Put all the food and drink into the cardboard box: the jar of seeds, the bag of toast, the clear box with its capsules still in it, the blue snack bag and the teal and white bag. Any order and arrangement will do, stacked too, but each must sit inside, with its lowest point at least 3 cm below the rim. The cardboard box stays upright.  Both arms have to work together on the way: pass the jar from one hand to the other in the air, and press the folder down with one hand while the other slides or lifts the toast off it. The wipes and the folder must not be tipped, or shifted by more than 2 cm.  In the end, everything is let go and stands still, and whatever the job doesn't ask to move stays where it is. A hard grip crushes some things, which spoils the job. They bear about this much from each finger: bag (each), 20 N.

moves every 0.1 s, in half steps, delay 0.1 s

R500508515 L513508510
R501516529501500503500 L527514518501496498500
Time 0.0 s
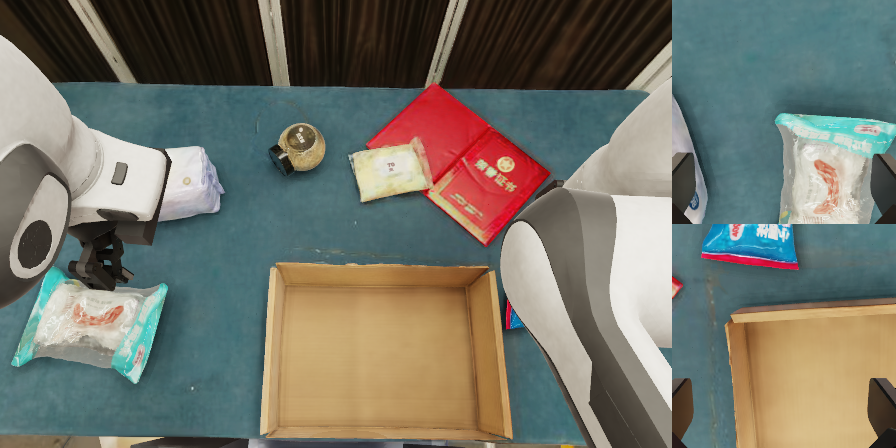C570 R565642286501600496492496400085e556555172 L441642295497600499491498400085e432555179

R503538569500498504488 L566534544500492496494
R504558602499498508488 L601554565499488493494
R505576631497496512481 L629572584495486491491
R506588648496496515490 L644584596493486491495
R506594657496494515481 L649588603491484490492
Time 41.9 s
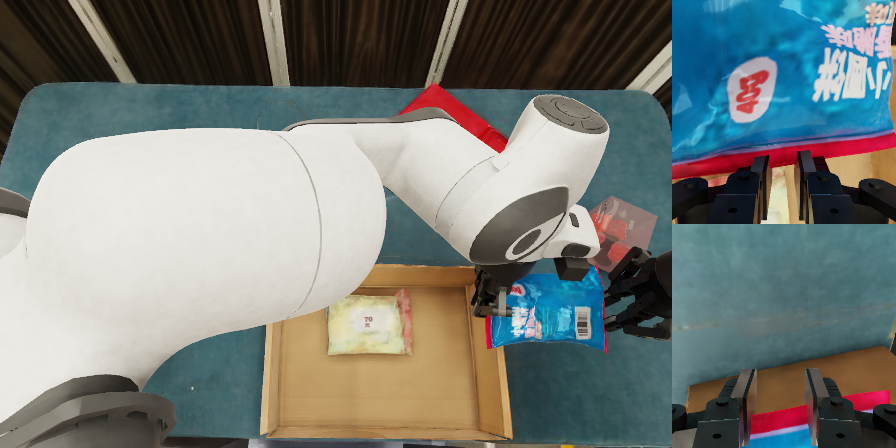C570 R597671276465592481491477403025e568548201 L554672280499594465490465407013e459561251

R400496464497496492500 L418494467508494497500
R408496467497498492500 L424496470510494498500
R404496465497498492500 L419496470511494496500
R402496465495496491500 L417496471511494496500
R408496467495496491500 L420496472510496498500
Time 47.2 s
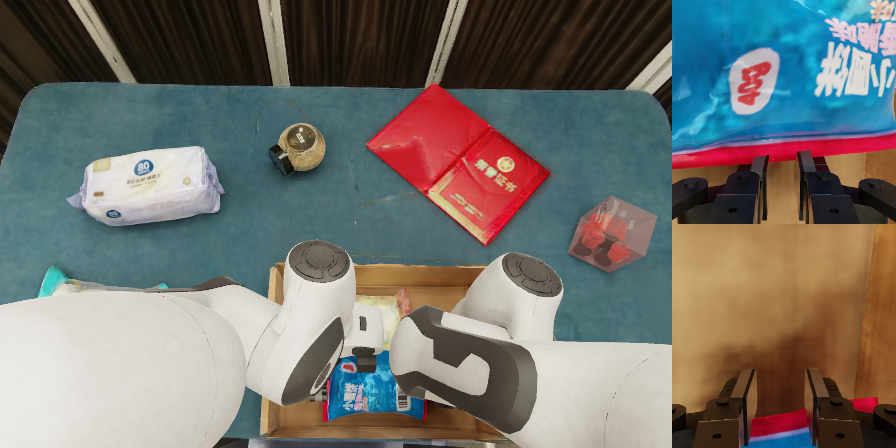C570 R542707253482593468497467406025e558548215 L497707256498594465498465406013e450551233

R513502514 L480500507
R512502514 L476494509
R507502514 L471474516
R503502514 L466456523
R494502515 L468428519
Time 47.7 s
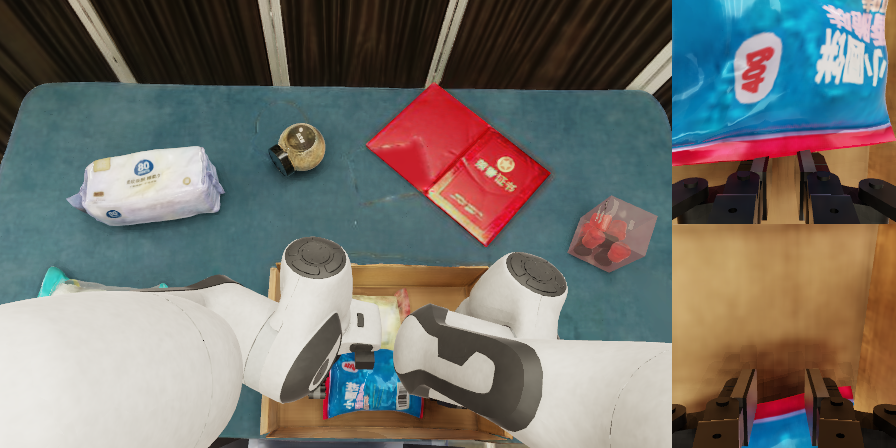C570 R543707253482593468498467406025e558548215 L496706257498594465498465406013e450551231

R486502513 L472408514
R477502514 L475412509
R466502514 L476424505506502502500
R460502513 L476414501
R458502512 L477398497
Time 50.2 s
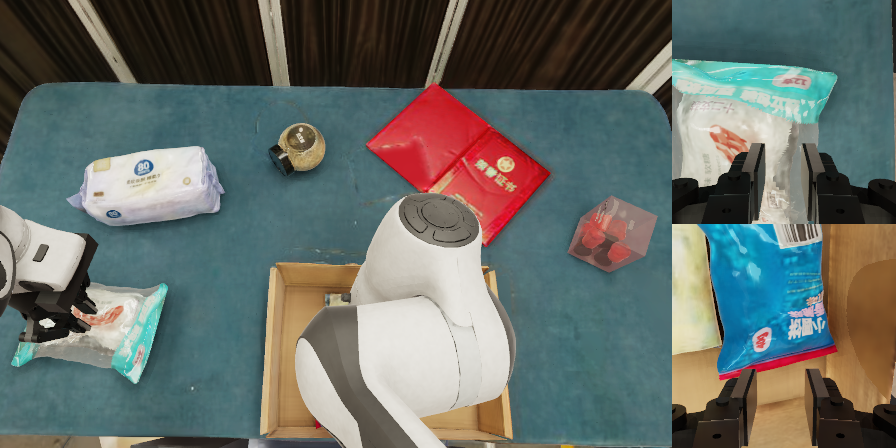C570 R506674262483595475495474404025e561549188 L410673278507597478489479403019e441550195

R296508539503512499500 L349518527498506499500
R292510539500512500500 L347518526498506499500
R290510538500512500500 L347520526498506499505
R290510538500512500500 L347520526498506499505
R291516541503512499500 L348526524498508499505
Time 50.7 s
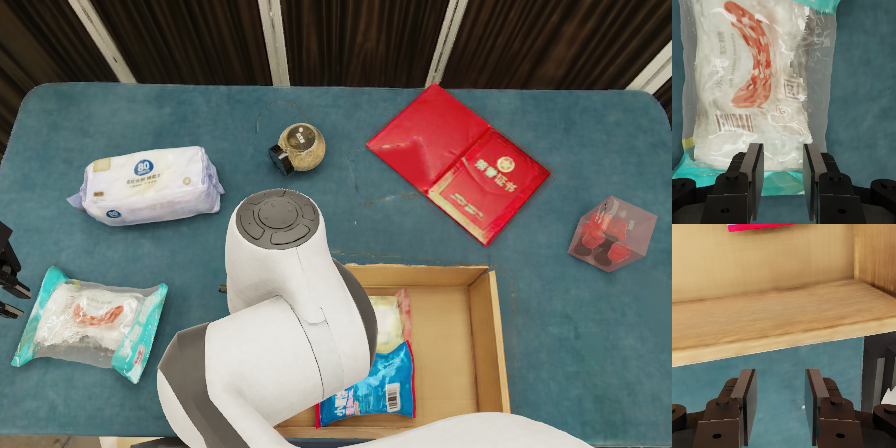C570 R473673267483597480491479403025e550548206 L385673283510598482487483402023e433548209

R291520541504512500500 L350532525496508498500
R303550537503510499505 L386570516496506500500
R316578534503510499505 L421604512496504500500
R358604526498508499500 L459620504
R397620521497508501500 L480620500
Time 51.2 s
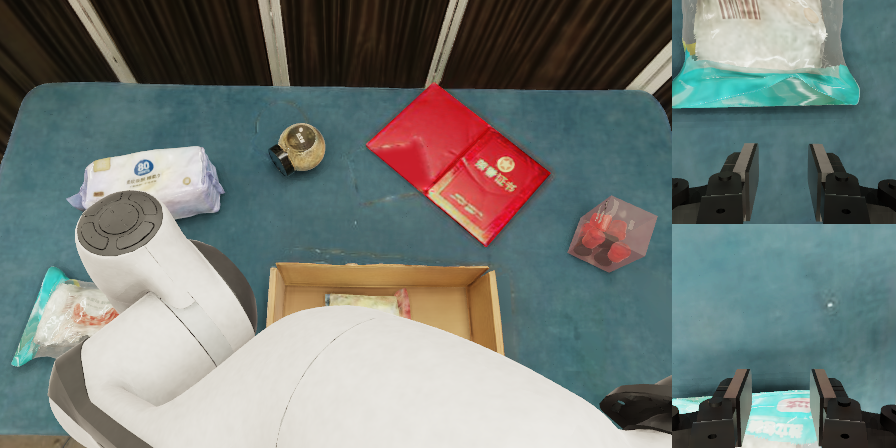C570 R442678272484598486487484402030e536554227 L364680287510598482484484403026e422549225

R436602518497506501500 L488592497
R460578518497506501500 L490566498
R470542515 L492538499
R473514512 L493518501
R474500510 L493510501
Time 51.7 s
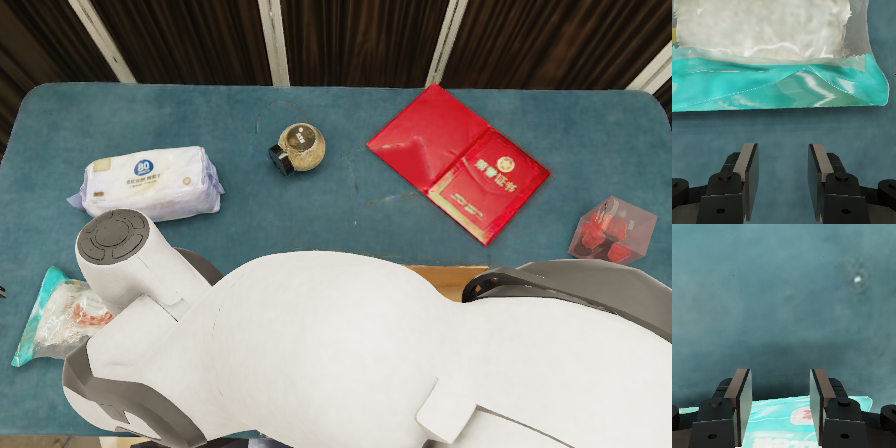C570 R434695274484597484485481403030e526563240 L363694287511597480483482403026e416552236

R477496508 L494506499
R478498506 L496508498
R481500505 L497508497
R483502504 L497510497
R488504503 L498508495
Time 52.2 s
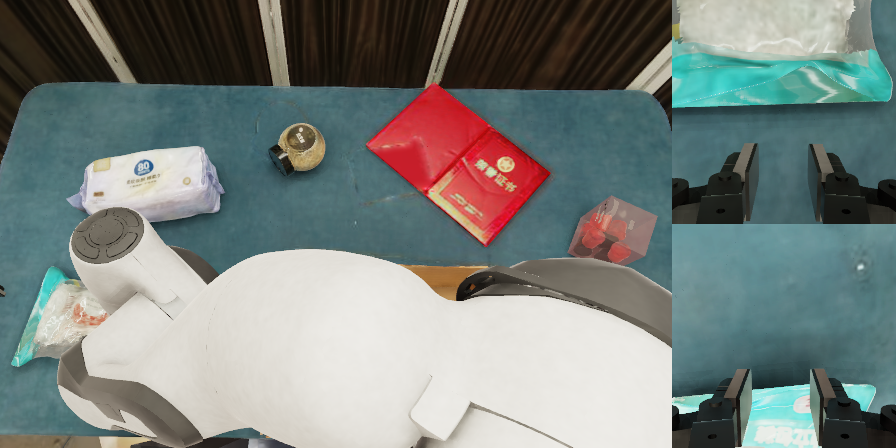C570 R432694274484597485484482403030e525563240 L363694288511598481483483403026e416553236

R494506504 L500506496
R498504504 L500504496
hold
hold
hold
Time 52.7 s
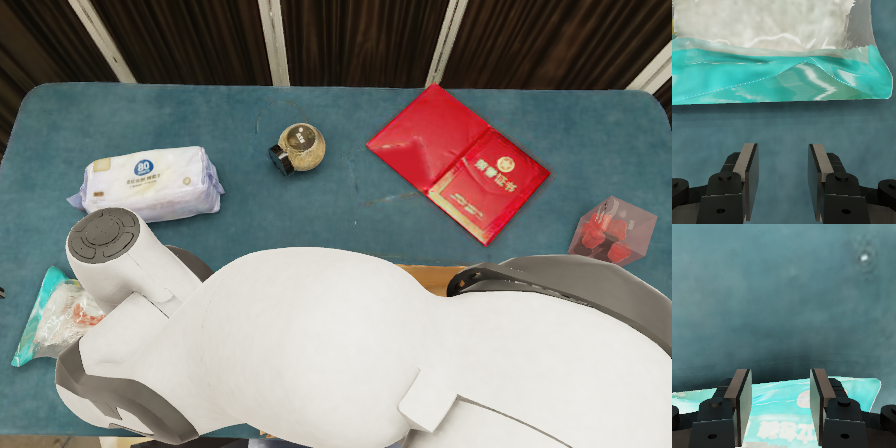C570 R431695275484597485483482403030e524564241 L362695287511597481483482403026e416553237

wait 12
R501504498 L503502499
R498510499 L503508497
R498516499 L506514496
R497522501500498500500 L504518495500498500500
R496528500 L504522495
R496528500 L502518496
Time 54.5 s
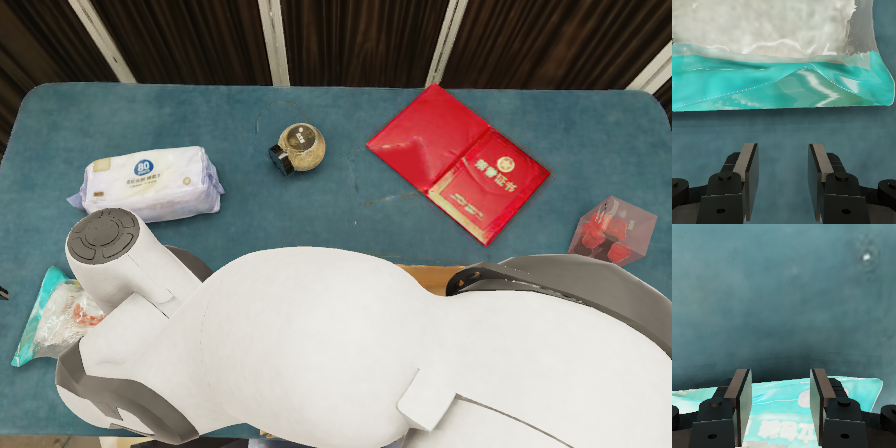C570 R431695275484598485484483403030e524564241 L363696287511598481484483403026e416553237

R496530500 L501522498
R496530500 L498524499
R495532502 L497528501
R497532503 L497532501
R496534505 L496534500
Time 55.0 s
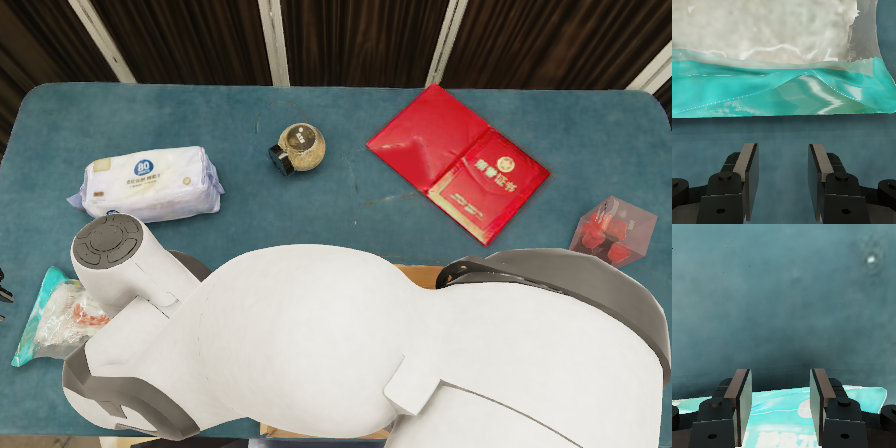C570 R431698274483597485485483403030e523566242 L364698286511598482484484403026e415553237

R496528505 L496530500
R496530505 L496530500
R495530507 L495530502
R495532507 L495530502
R495534507 L495532502
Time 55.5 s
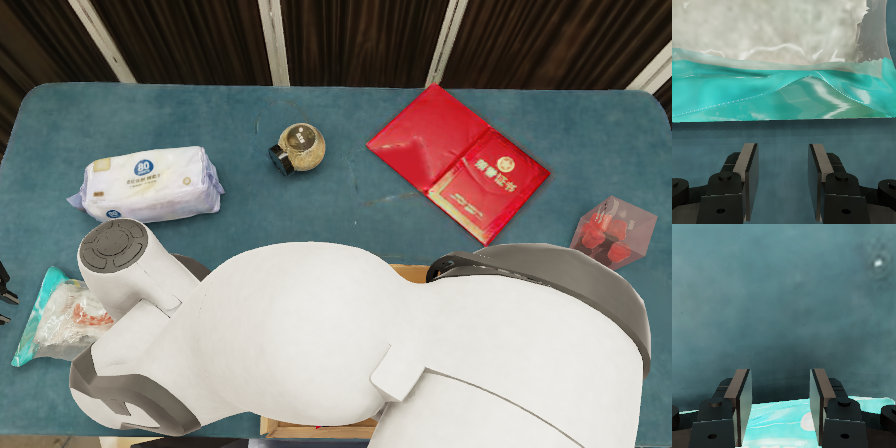C570 R431701274483597485485482403030e522567244 L364701286511598482485484403026e414554240

R495534507 L495534502
R495528507 L495530502
R495528507 L495530502
R492530508 L495530502
R492532508 L492530503
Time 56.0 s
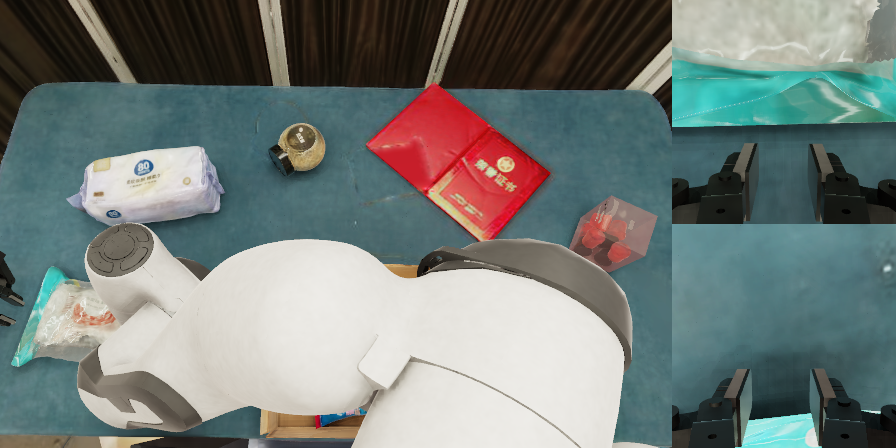C570 R431705274484597485485482403030e521569245 L364705286511598482485483403026e413556242

R492534508 L492532503
R493536506 L492534503
R492530508 L494530504
R494524508 L494524504
R494518508 L494518504
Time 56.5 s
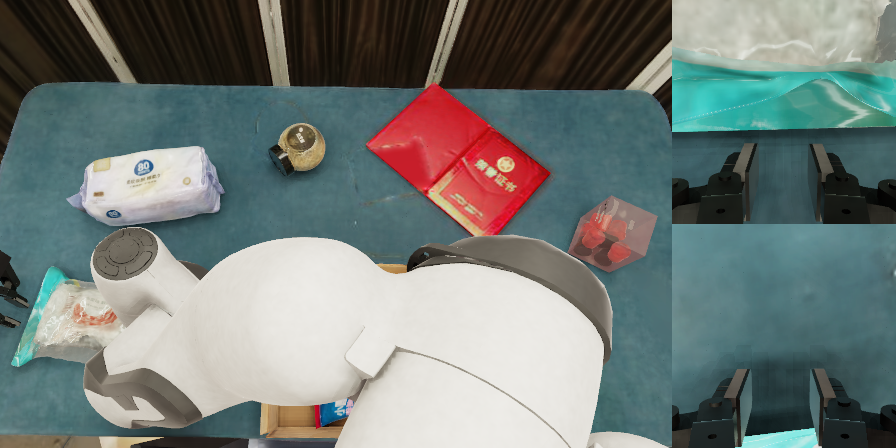C570 R431708274484597485485482403030e519570246 L364708285511598482485483403026e412557244

R494514508 L491514505
R494514508 L491512505
R495514507 L491512505
R495512507 L491510505
R497510503 L494506504
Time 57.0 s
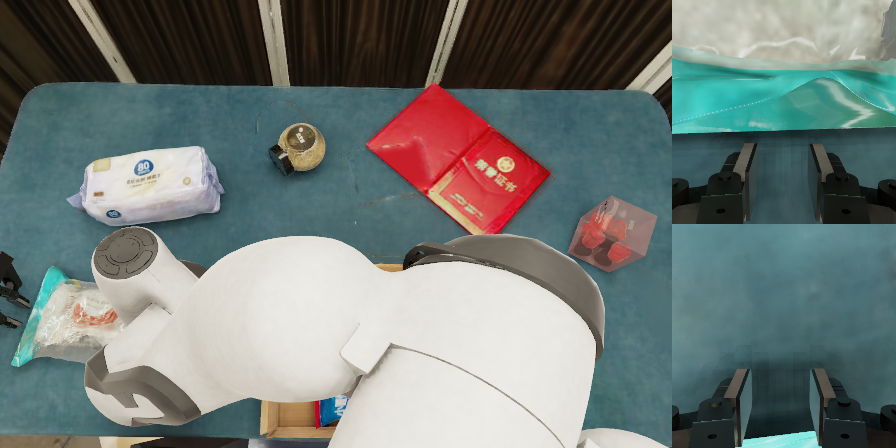C570 R431709275484598485485482403030e519571247 L364709285511598481484483403026e411558246

R497506501 L497502503
hold
hold
L503496499
L503496499
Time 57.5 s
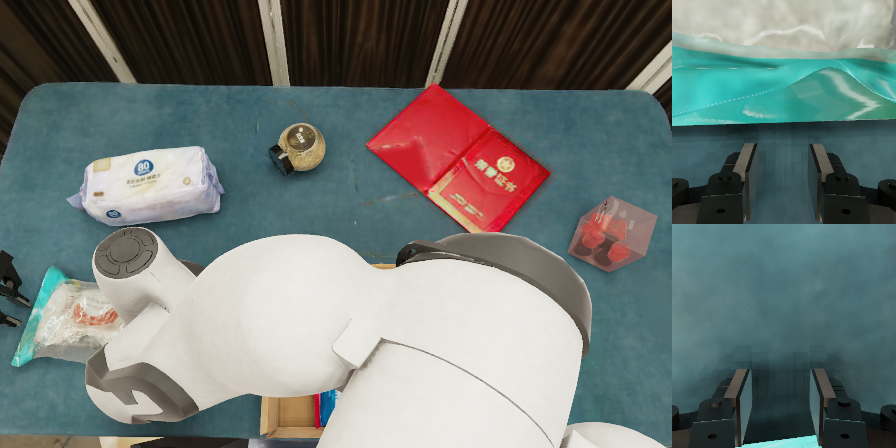C570 R430710275484597485484482403030e518572247 L363710286511598481484483403026e410559247

L503496499
L503496499
L503496499
L503496499
L503496499
L503496499
L503496499
L503496499
L503496499
L503496499
L503498499
L503498497
L503500497
L503500497
R493498501 L511500496
R483498504 L522500494
R472498503 L531500494
R465498507 L537500494
R465502507 L537498496
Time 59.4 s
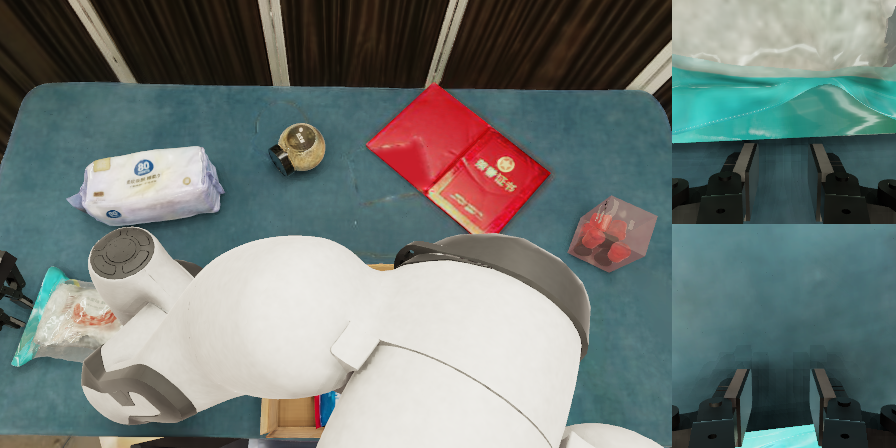C570 R428709275483597486485483403030e518572247 L366710285512597480483482403026e411558246

R465508507 L534500497
R469510506 L529500497
R468510508 L528502497
R471506507 L526502496
R471504507 L526502496
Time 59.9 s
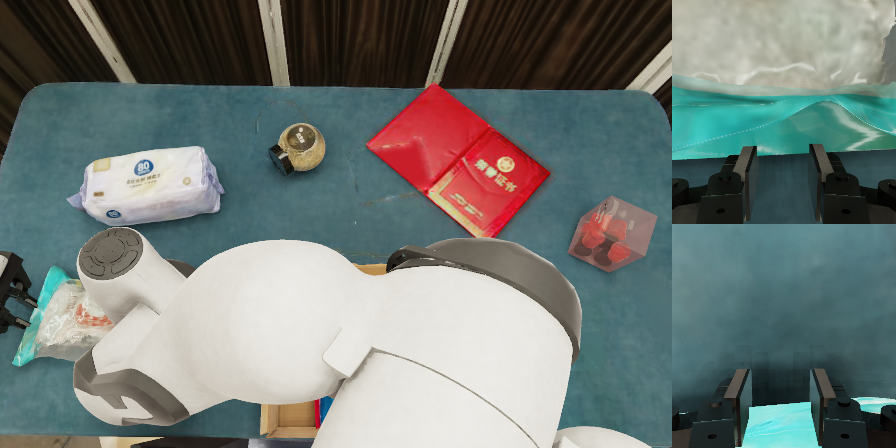C570 R427709275484598486485483403030e517573246 L368709285511598481483483403026e412557244

R469496506 L526496496
R469488506 L526488496
R469468506 L526470496
R469448506 L526452496
R470426504 L527434492
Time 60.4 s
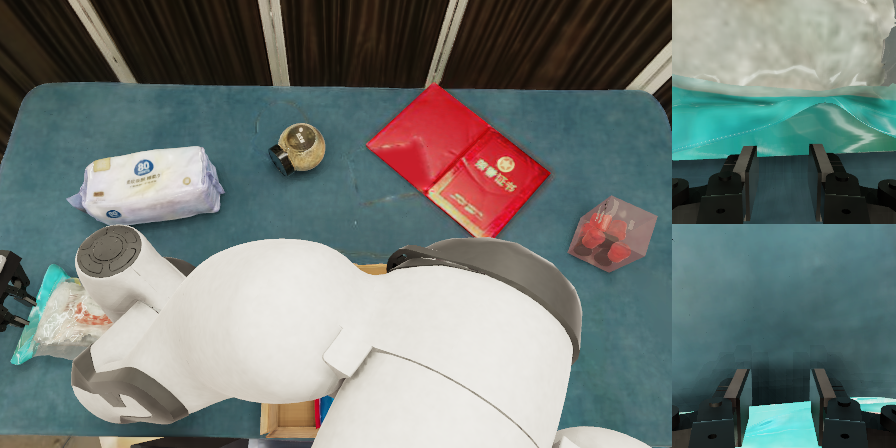C570 R427708276485598485485483403030e517572246 L369707286511598483483485403026e414555242

R471408503 L529422488496496500500
R471422501 L528442486495496502500
R470444498498502506500 L529466484493498501500
R472468494495502507500 L529490482493498501500
R471482492495502507500 L530504480491498501500
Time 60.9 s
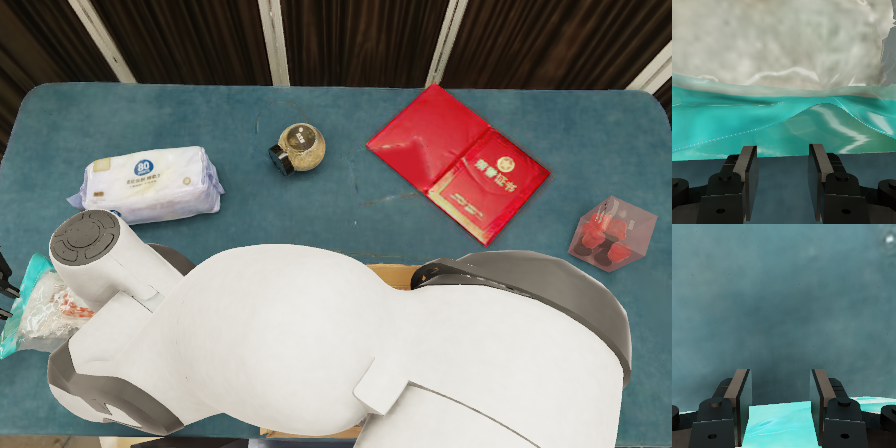C570 R427698277486598487485485402030e520568243 L368695287511598484484486402026e418552234

R471488492495502507500 L529510482491498501500
R471488492495502507500 L529510484491498501500
R468486493495502507500 L528510486491498501500
R468486493495502507500 L528508486491498501500
R468486493495502507500 L526508485491498501500
R468486493495502507500 L526508485491498501500
R467484495495502507500 L526508485491498501500
R467484495495502507500 L525508487491498501500
R467444495495502507500 L527468488491498501500
R467402495495502507500 L527426488493498501500
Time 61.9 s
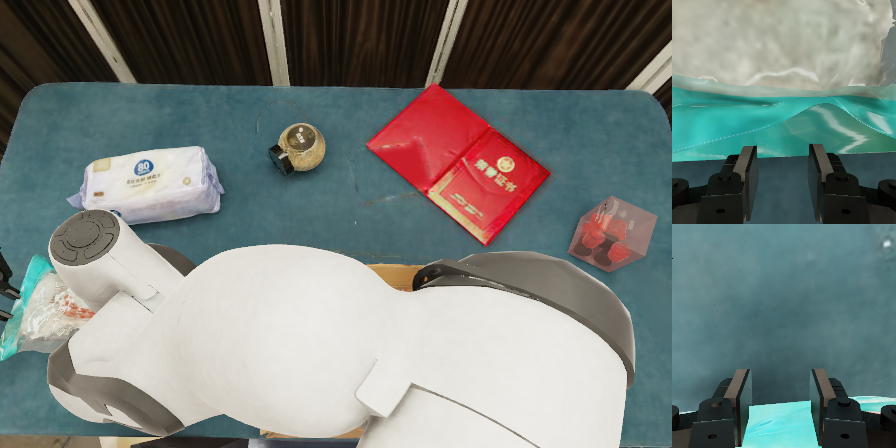C570 R428698277487598487485485402030e521567242 L369695286511598484484486402026e419551232

R472364494497502507500 L531388489493500501500
R474340495496502509500 L533366490
R503360493496502509500 L560386487495498502500
R528390490494500508500 L586416482494496504500
R541426490492498508500 L598452479492496503500
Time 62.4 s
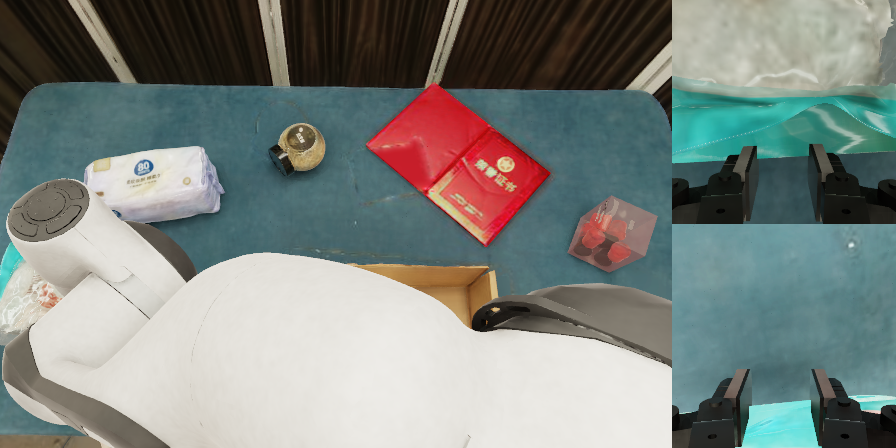C570 R430679277488598487484485403030e527560235 L371676286511598484484485402026e426548219

R558458488492494508500 L612482476490496502500
R565476486492494508500 L618502474489494504500
R561482485494494508500 L616510474489494504500
R564482484494494508500 L618510474490494502500
R565480485496494509500 L620508473492494503500
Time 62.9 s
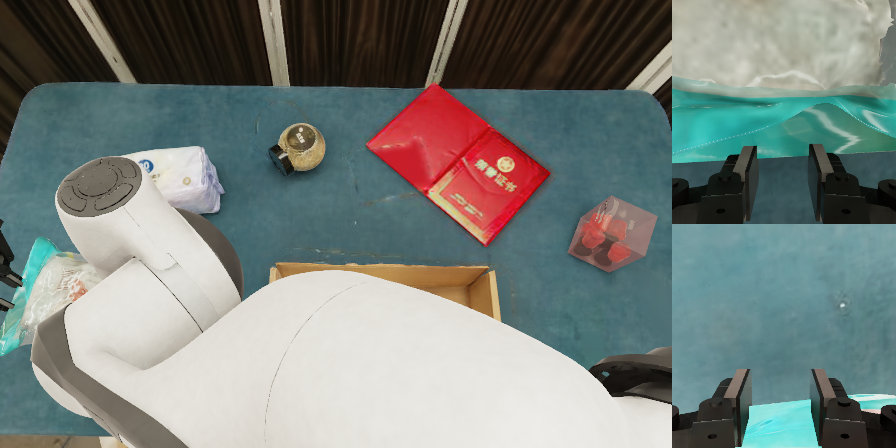C570 R446674277489598484485482403030e536554227 L387671285510598482485483403026e433548208

R560478487496494509500 L615506475493494501500
R564476488496494509500 L619504477495494502500
R567476490496494509500 L622504479495494502500
R562476492496494509500 L619504481495494502500
R564476493496494509500 L621504482496492500500
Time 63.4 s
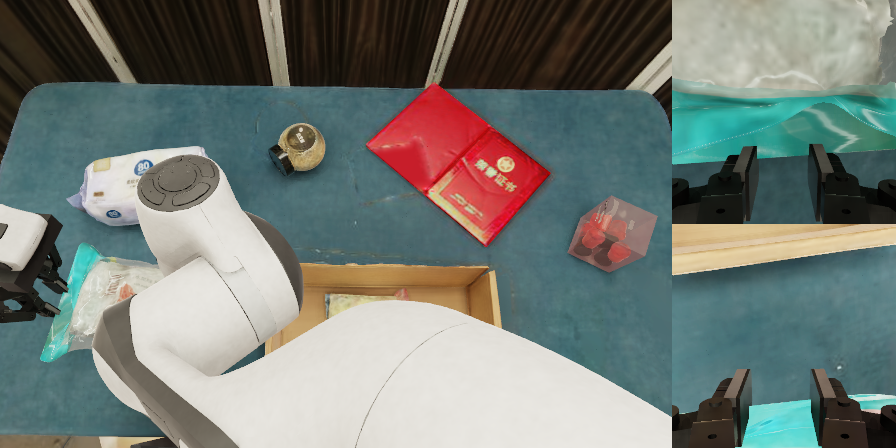C570 R463674276490598481487480403030e543550220 L404671283508597479486480403026e437548201

R563476490496494509500 L622504480496492500500
R559476490496494509500 L615506482496492500500
R559476490496494509500 L616504482495494502500
R560476491498494510500 L616504482497494503500
R556478491498494510500 L614504484497494503500
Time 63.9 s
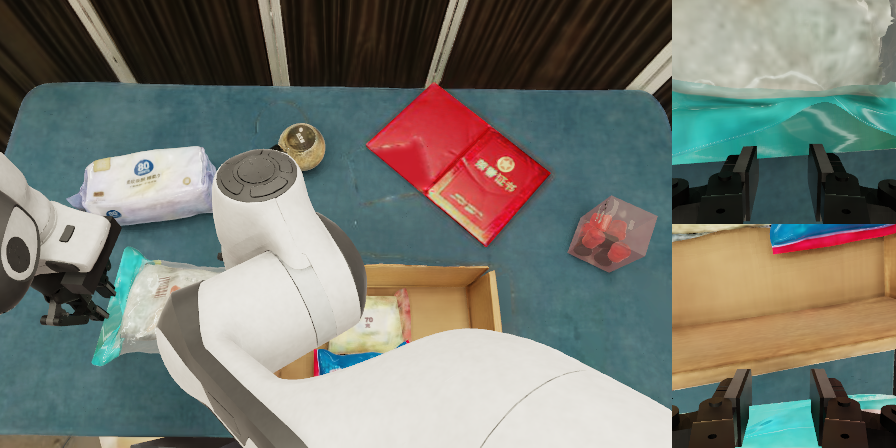C570 R481674276492597479489478403030e549548212 L422671282507597477488478403026e440550195

R558478492498494510500 L615504482497492501500
R559478490496494509500 L616502482496492500500
R556476491496494509500 L611502485496492500500
R558476492498494510500 L615502486496494500500
R561478494499494508500 L617502487497494503500
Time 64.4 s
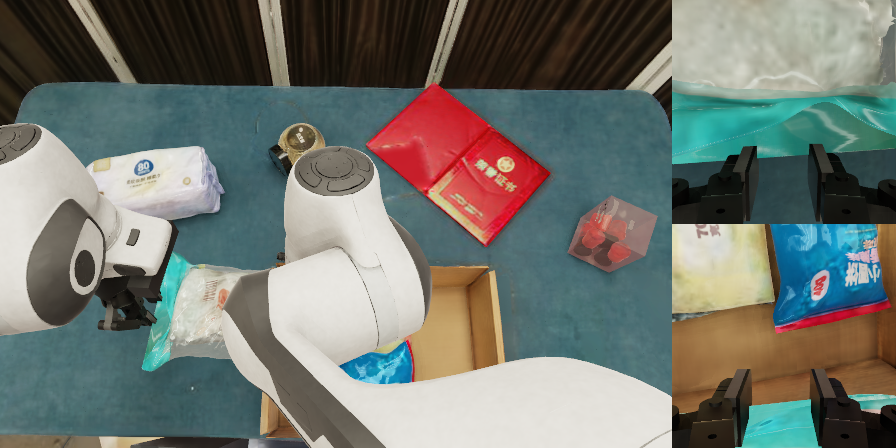C570 R498674275493597476490476403030e554548204 L438671280506597476490476403026e441551191

R561478496499494508500 L614500488497494501500
R563478496499492506500 L617500487497492501500
R566478498499492506500 L618498490496492500500
R562480498499492506500 L614498492496492500500
R564480499499494506500 L617496496496494500500
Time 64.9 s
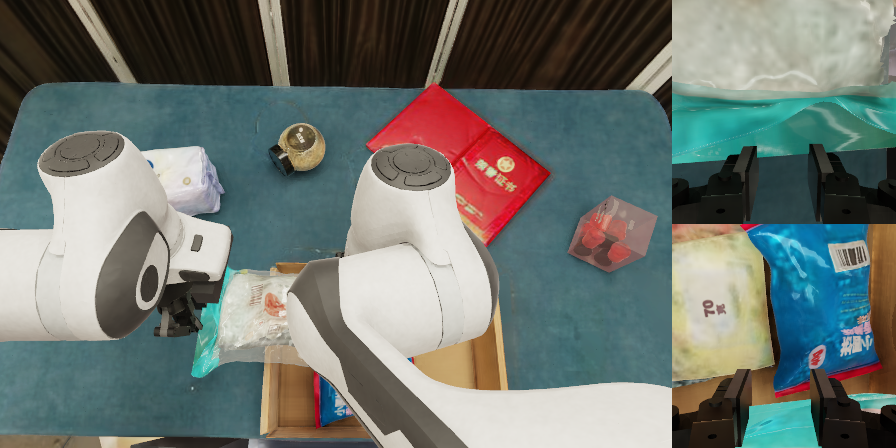C570 R514674274493596475492474404030e558548198 L455672277505597475493475403026e440551190

R568482499498494506500 L623496498496494500500
R566482498498494506500 L622496500496494500500
R569484497498494506500 L626498502494494499500
R571484498498494506500 L627500502494494499500
R567484496498494506500 L625500503494494499500
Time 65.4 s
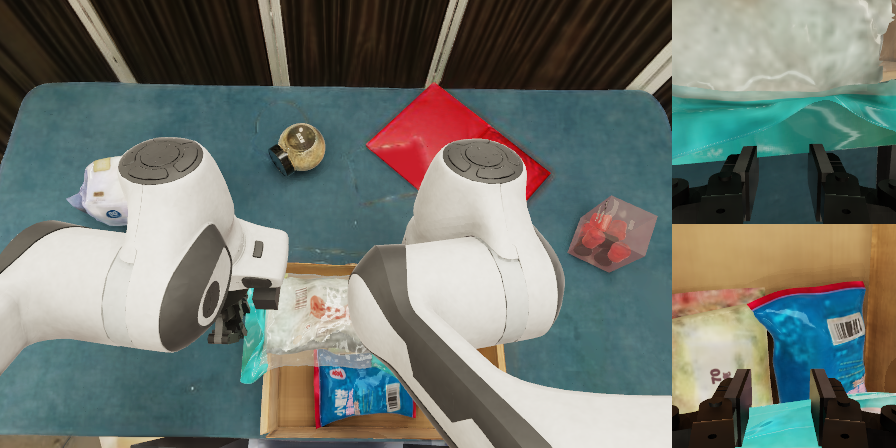C570 R531673274494596473494472404030e560548194 L471671275503597474495475403026e440551191

R569490497498494506500 L629508503492494499500
R571498496498494506500 L633514505493492497500
R564502497498494506500 L628518507493492497500
R545526496497494507500 L612544509495494496500
R529548497499494506500 L596566511497494497500
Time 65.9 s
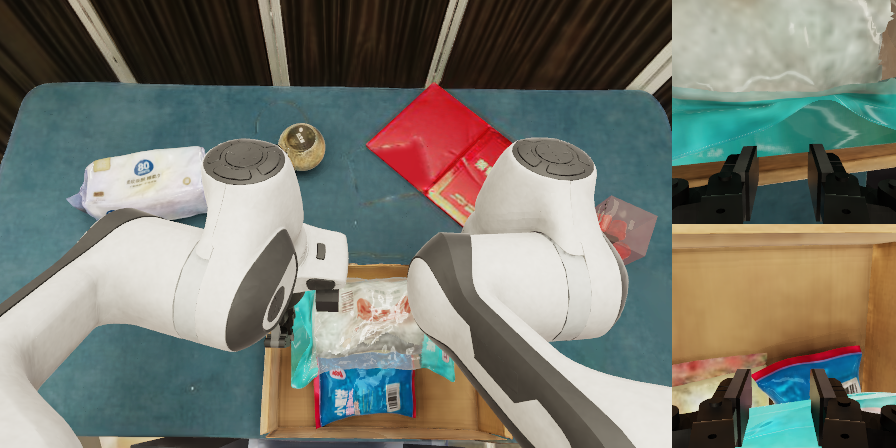C570 R547674274494596471496471404030e561548192 L487672273502596472496472404026e442549199

R509574499499496506500 L574586510497494497500
R495588502499496506500 L561594511495494496500
R488572503498496506500 L552576511497494497500
R484566506498496506500 L547568512498494495500
R483558508498498506500 L544560514502494496500
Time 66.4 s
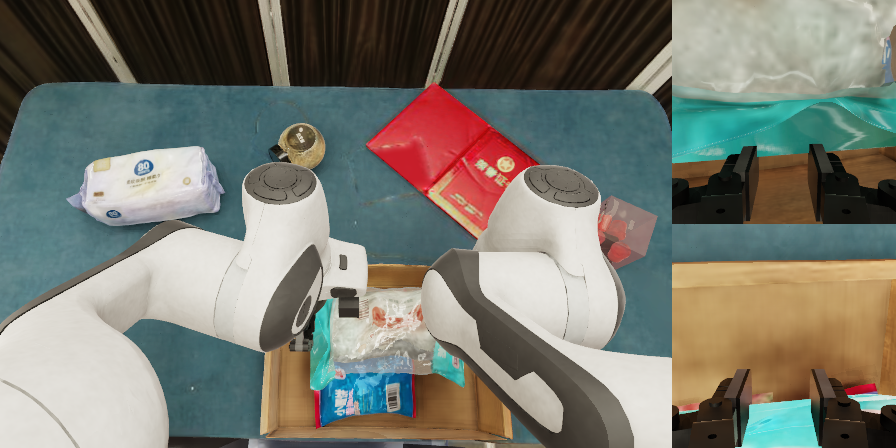C570 R552686272494596472497471404030e561548200 L492685273503595470497470405026e445548213

R481552509499498506500 L543554516
R480548507498498506500 L541548516
R480534507499498506500 L539534515
R478528506499498508500 L538530514
R478526506499500508500 L537528516
